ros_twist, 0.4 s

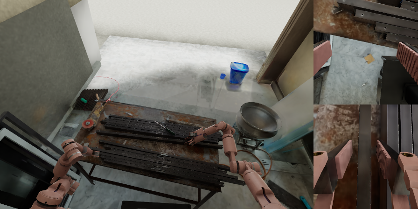R 577 -202 50, 9 54 -84, 100 -7 6, 34. L 382 443 147, 25 1 -97, 3 -100 -1, 81. Camera -56 25 1187, 66 1 -75, 4 -100 3

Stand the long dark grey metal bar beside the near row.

right_twist: {linear: {x: 0.002, y: -0.001, z: -0.027}, angular: {x: 0.00, y: 0.00, z: 0.00}}
right_gripper: {position: 0.032}
left_twist: {linear: {x: 0.000, y: 0.000, z: 0.000}, angular: {x: 0.00, y: 0.00, z: 0.00}}
left_gripper: {position: 0.081}
